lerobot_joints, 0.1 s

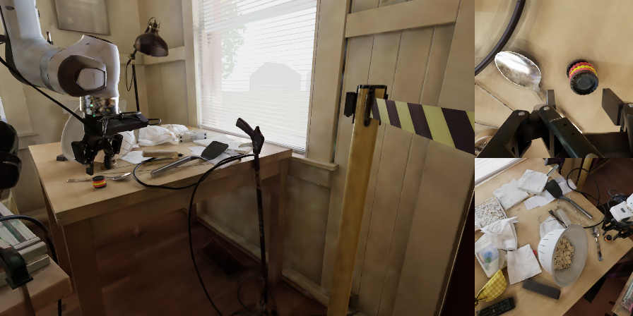R joints -91 24 66 -167 -44 166 -82, 300 16 53, -3 24 -97, -98 -19 -1, 55. Camera -25 -707 283, 78 56 -28, 58 -81 0
{"j1.pos": -90.9, "j2.pos": 23.7, "j3.pos": 66.5, "j4.pos": -167.2, "j5.pos": -43.6, "j6.pos": 165.6, "j7.pos": -82.1, "grip.pos": 62}

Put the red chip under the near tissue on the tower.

{"j1.pos": -87.8, "j2.pos": 22.5, "j3.pos": 70.9, "j4.pos": -159.8, "j5.pos": -36.9, "j6.pos": 157.9, "j7.pos": -75.2, "grip.pos": 61}
